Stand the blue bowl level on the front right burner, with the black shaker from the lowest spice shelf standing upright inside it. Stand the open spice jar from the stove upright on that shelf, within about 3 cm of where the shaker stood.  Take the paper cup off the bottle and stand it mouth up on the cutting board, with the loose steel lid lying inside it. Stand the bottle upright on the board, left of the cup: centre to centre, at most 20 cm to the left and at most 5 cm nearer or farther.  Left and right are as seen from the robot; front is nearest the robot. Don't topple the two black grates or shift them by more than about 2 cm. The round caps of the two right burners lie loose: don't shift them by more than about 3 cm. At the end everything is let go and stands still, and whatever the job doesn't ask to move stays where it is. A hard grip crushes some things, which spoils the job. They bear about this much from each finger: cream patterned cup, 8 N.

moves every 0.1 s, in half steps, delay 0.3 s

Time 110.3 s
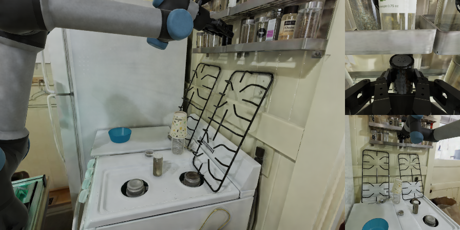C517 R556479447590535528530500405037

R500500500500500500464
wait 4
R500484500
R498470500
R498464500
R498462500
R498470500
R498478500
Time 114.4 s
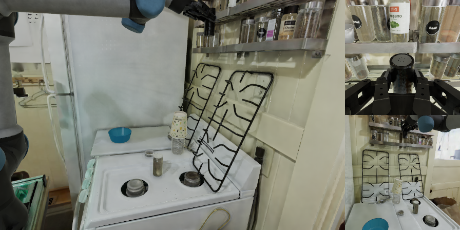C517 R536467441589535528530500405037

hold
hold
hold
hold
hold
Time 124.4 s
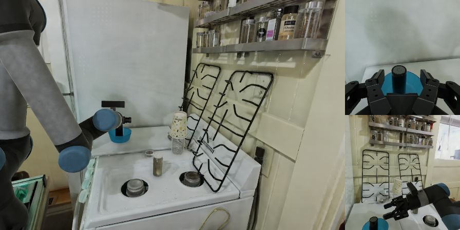C517 R440580462489535593599500512062

R662532332500544500500
R653532314502546500500
R651532294502548500500
R637530291502548500500
R611526310502544500500
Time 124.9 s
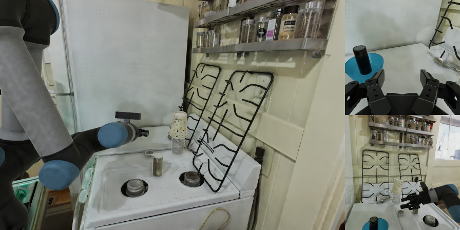C517 R467585441509536593600500491062

R579518351502534498500
R548512400502524498500
R526506441502514498500
R513502470502508500500
R505500486
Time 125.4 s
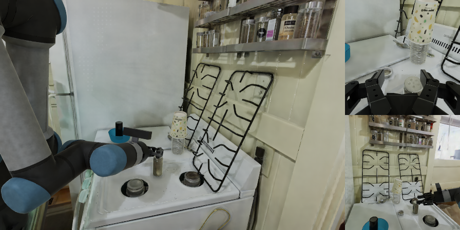C517 R486590413530535589595500468062

R502500494
hold
hold
hold
hold
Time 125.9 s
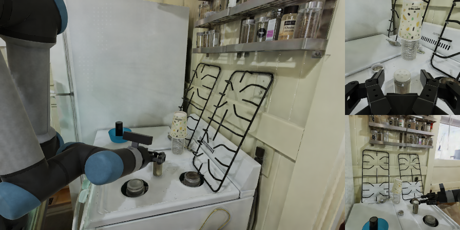C517 R489590407534535587593500464062

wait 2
R502510506500500500508
R504520512500500500508
R504520512500500498508
R506526514500498498508
R507530518
R509536520
R509538522
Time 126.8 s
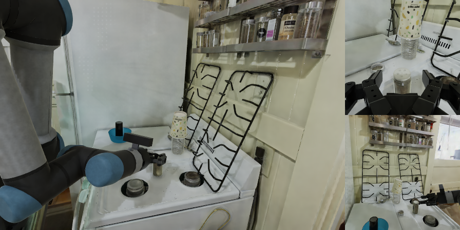C517 R489592408534534588593501463069

R509530518
R509532518
R509534518
R509536520
R511540522
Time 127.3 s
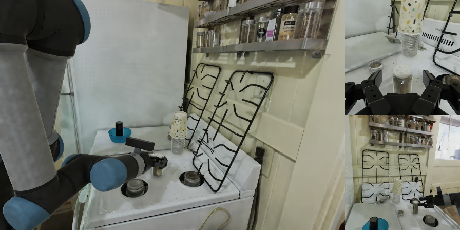C517 R490597410534534588593500464070

R509532518
R509532518
R509534518
R509532518
R509532518
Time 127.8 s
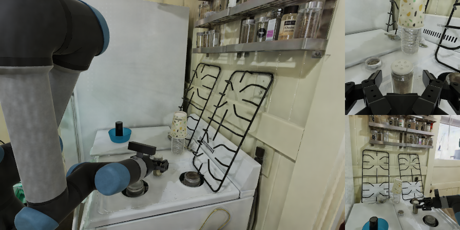C517 R491602413534534588593500464070

R506524514
R504518510
R504512506498500500460
R502506504498500500460
R502504502498500500460
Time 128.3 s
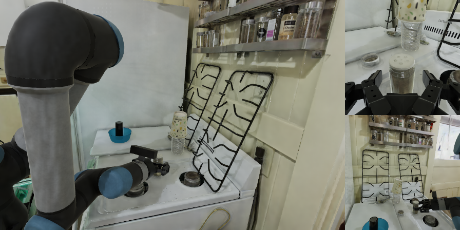C517 R492607416534534588593500464070

hold
R502500502500500498460
R502500502500500498460
R502500500500500500460
R500500500500500500460
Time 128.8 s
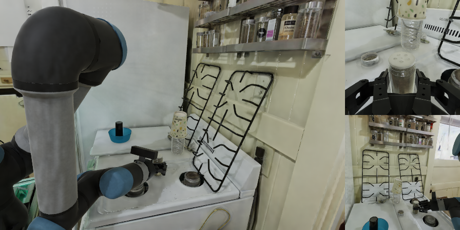C517 R492608416534534588593501464041

R500500500500500500460
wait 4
R500476500
R500454500
R500436500
R502426502500502500490
R512410508500508500490
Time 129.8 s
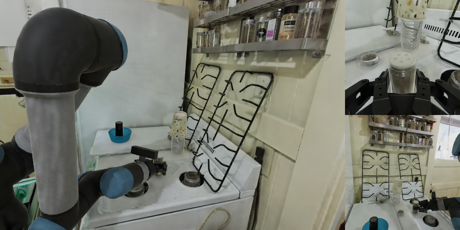C517 R493607416534534588593500464040

R522396513500514500490
R537372523500524500490
R549350530500530500490
R557332534500536498490
R545362528502530498490
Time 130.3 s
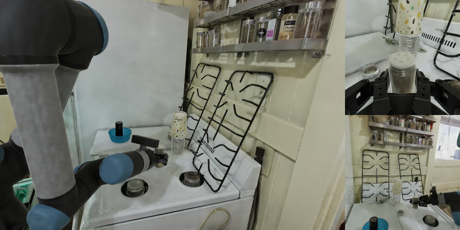C517 R494596417536535587592500461040

R547356530502532498490
R549350530502532498490
R557336534502536498490
R545366526502528498490
R547358528502530498490
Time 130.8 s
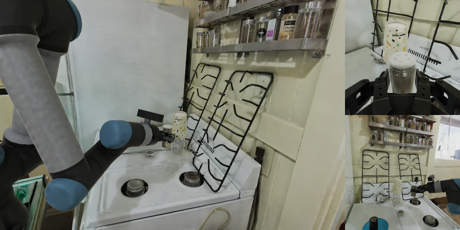C517 R501576421549535579585501447040

R549350530502532498490
R555336534500534498490
R543366528500528498490
R545358528500530498490
R547352530500532498490
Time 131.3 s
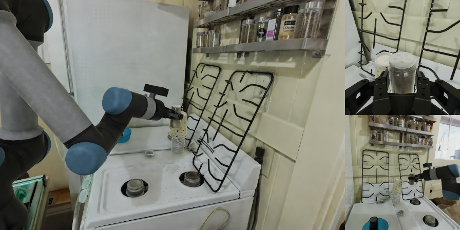C517 R509555426562535570575501434040

R553336534500534498490
R541368527502528498490
R543358528502530498490
R545352528502532498490
R553336532500536498490
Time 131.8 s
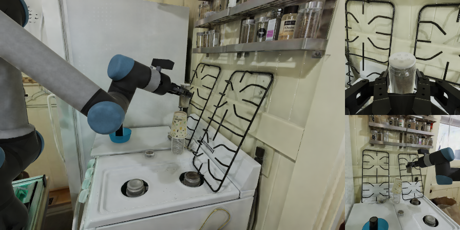C517 R518534430573535559563500422040

R541366527500528498490
R543358528500530498490
R545352528500530498490
R551338532502534500490
R563328534502532500490
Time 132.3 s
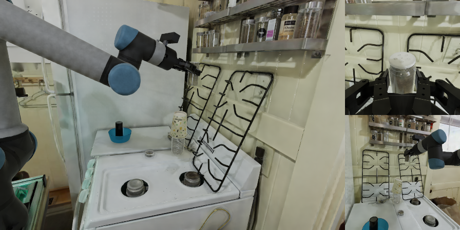C517 R525513435582535546549500413040

R549366528502524500490
R555364528500520500490
R555380524500514500490
R559384524500508500490
R545414518
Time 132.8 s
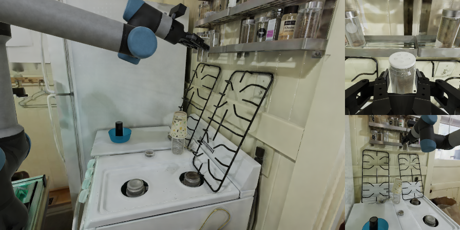C517 R533491439588535533535500406040

R530442511
R516466507
R508482504
R504490502
R502494502
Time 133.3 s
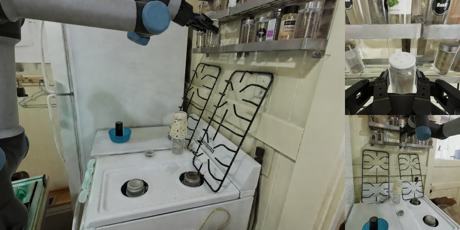C517 R541476442589535529530500405040

hold
hold
hold
hold
hold
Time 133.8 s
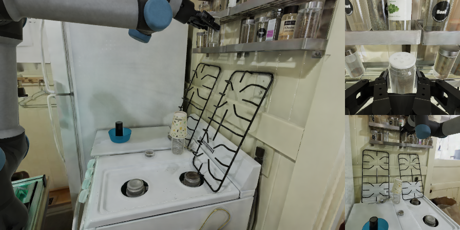C517 R541474442589535529530500405040

R510502504
R522502507
R528502509
R536502511
R542502510
R544502510
R546500510
R546500512
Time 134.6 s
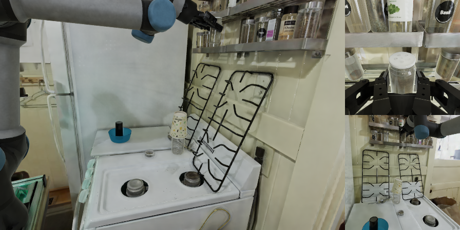C517 R544474444589535529531500405040

R546500510
R546500512
R548500512
R540500509
R536500509
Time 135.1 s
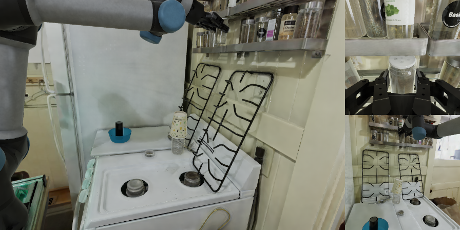C517 R551475446589535529531500405040

R534500507
R524508503
R516516501
R508524498
R504530498
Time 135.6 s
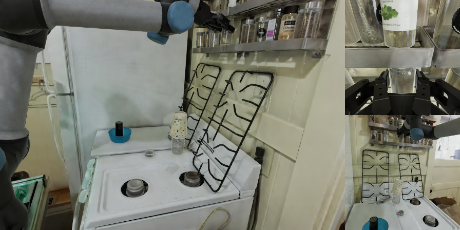C517 R557475448589535529531500405040

R502532496
R502532496
R502526496
R500522496
R500516496500502500524
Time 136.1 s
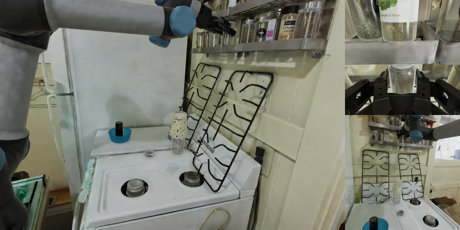C517 R558478448589535529531500405040

R500510496500502500524
R500506496500502500524
R502506498500500500524
R500506498498500500521
R500504498500500500506
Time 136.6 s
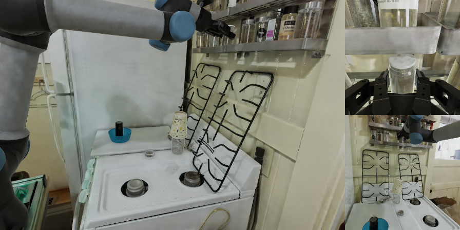C517 R558480448589534529530500405042

R500504498
hold
hold
hold
hold
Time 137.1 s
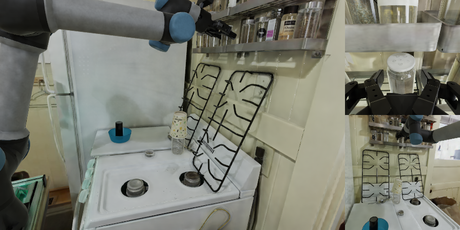C517 R558481448589535528530500405064

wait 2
R490494496
R478492493
R470490491
R462488489
R458486488
R456486488
R464488489
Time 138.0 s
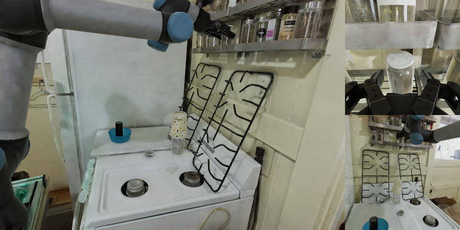C517 R556481447589535528530500405064

R464486491
R466486493
R468484493
R468484493
R474486495
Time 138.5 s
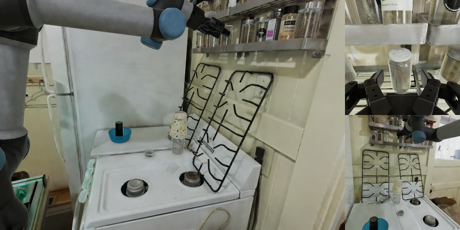C517 R551479445589534528530500405064

R460468489498500500462
R445448486498500500462
R452454488498500500462
R462464491
R476478495500500500475
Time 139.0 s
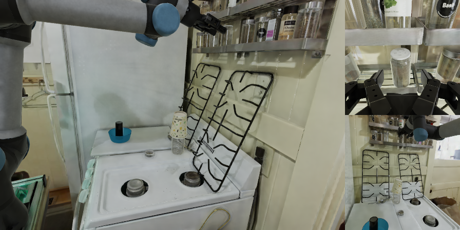C517 R546476444590534528530500405064

R486488499500500500490
R492494500
R496498500
hold
hold
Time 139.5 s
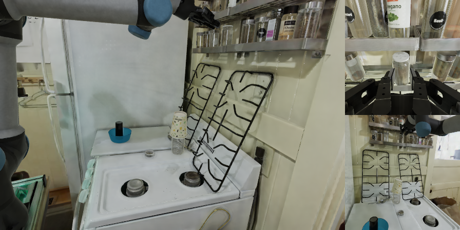C517 R541471442590534528530500405026

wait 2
R498520508496496502500
R485574531488486510500
R458654560479470523500
R419746591467452537500
R425718579471458533500
R379780592465444541500
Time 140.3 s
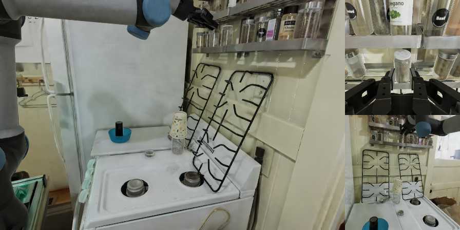C517 R540474443588536529532499405026

R402712568475456531500
R349774575469442541500
R376710554477454533500
R316770559474438543500
R351708541481452533500
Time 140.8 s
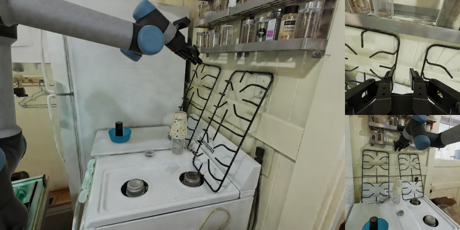C517 R527509456571557541554492416026

R289756538480438543500
R333694526485452533500
R275728518486442543500
R324670510489456532500
R280692500489448538500
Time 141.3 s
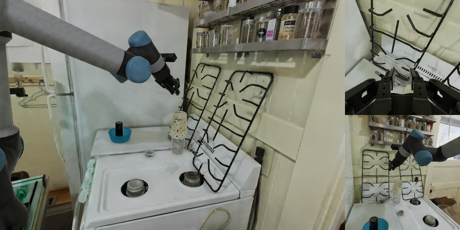C517 R503545464545574549576496436026

R332640496493462528500
R303648489495458532500
R303636483497458532500
R327614482499464528500
R373580485499474522500
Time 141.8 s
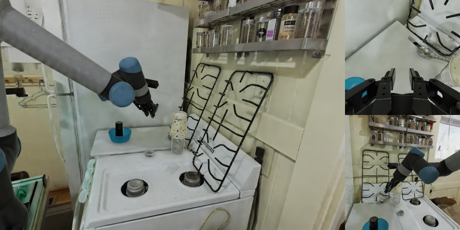C517 R474574465517583553590508457026

R422548489501484514500
R458524494500492508500
R480510497
R490504500
R496502500
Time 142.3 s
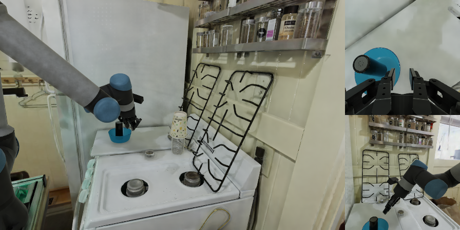C517 R452589463498585553594520472026

hold
hold
hold
hold
R502510506
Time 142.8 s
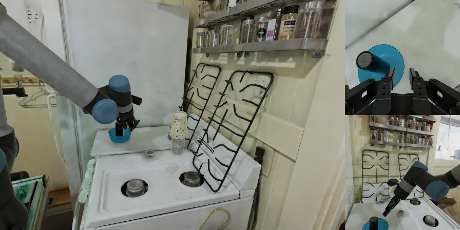C517 R450590463496585553594521473026

R502518510
R503528516
R503536518
R503540520
R503542520
R503542520
R501540520
R501532516
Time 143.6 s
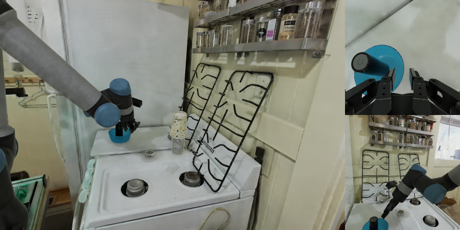C517 R450594465496585553594521473026

R501528514
R503526514
R502520512
R502516510
R502510506500500498474
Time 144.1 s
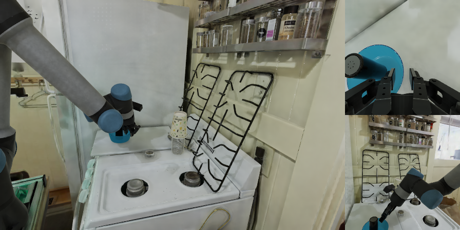C517 R450599467496585553594521473026

R504506504500500498474
R504504502500500500474
R502504502
R502504500498500500488
R502502500498500500494
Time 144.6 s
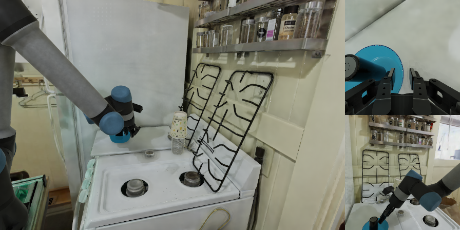C517 R450601469496585553594521473019

R502502500498500500494
R500502500500500500494
hold
hold
hold
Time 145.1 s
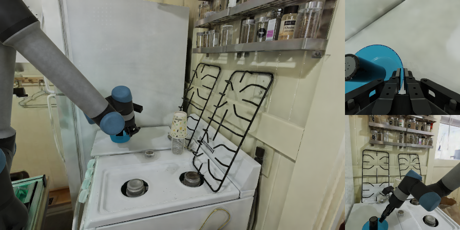C517 R450602469496585553594521473006

hold
R498492498
R498482498
R498460498
R500440498
R502444500
R502454500
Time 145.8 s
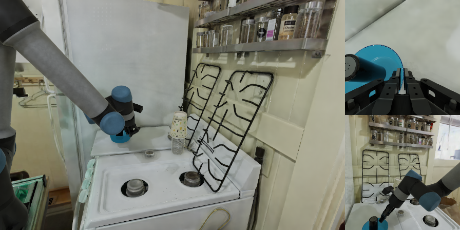C517 R450601469496585553594521473006

R502470500
R502480500
R504486500
R504488502
R504490502
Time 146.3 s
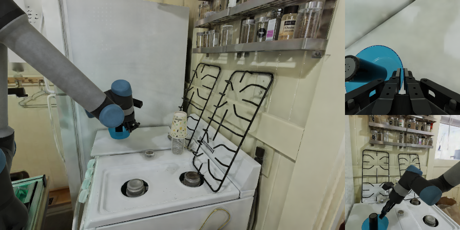C517 R449595469496585553594521473006

R502494502
hold
hold
hold
hold
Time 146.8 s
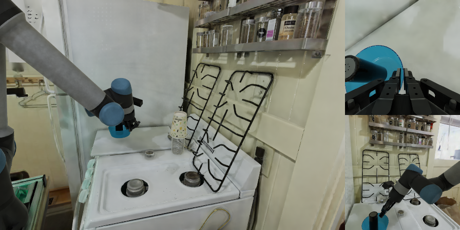C517 R450594469496585553594521473005

R508502490500502500495
R531500465498508500495
R561500424498518500495
R594500377498528500495
R618500326498538500495
R630502279498546500495
R602502318498538502495
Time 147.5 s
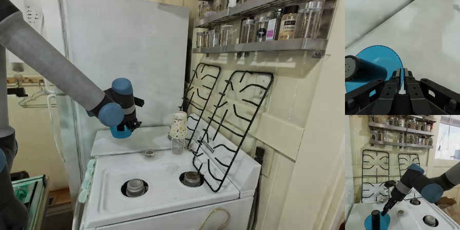C517 R454593465498585553593521470005

R597506294500542502495
R586508275500548502495
R577512247500554502495
R555512296500544502495
R539516292500546500495
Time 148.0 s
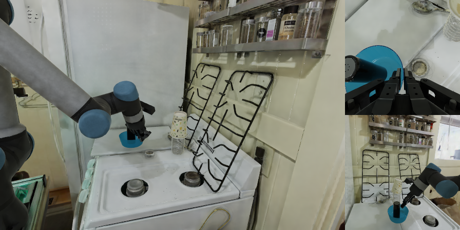C517 R471593437509585552585520451005

R525518297500546500495
R513522297500548500495
R503522310500546500495
R494522338502540502495
R492518380502530502495
